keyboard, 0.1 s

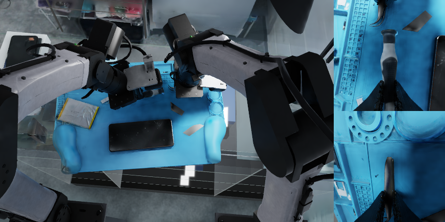R 63 684 349, -2 98 19, 5 19 -98, 13. L -57 654 311, 45 88 14, 22 4 -98, 13. Camera 702, 2 93 38, 100 -2 0

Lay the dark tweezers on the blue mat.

R> d2 f5 s4 k2 l1 x7 L> a2 f6 s6 k2 e1 j1 x13
